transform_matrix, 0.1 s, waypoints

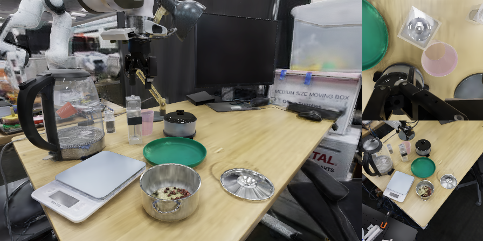R 676 1 175, -1 3 -100, 27 96 2, 89. Camera 142 -441 290, 84 44 -32, 47 -88 3
matrix: -0.963 0.269 -0.014 0.676 0.268 0.963 0.029 0.001 0.021 0.024 -0.999 0.175; gripper: 0.089

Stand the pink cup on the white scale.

matrix: -0.960 0.279 -0.006 0.675 0.279 0.960 0.000 -0.002 0.006 -0.001 -1.000 0.149
